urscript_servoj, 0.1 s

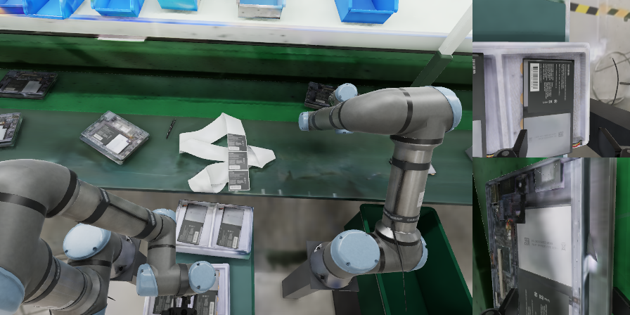R joints -84 -129 -103 -2 77 108, 756 -499 27, 59 -17 -79, -76 22 -61, 87. L joints -172 -97 -148 -50 93 -264, -92 170 -55, -1 41 -91, -3 91 41, 70. Camera -193 -28 975, 54 0 -84, 4 -100 3
servoj([-1.4603, -2.2513, -1.8042, -0.0324, 1.3370, 1.8782]) # right
rq_move(1) # right
servoj([-2.9967, -1.6851, -2.5828, -0.8646, 1.6175, -4.6145]) # left
rq_move(52) # left

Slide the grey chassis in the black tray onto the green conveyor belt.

servoj([-1.4509, -2.2081, -1.8511, -0.0318, 1.3321, 1.8856]) # right
rq_move(0) # right
rq_move(50) # left
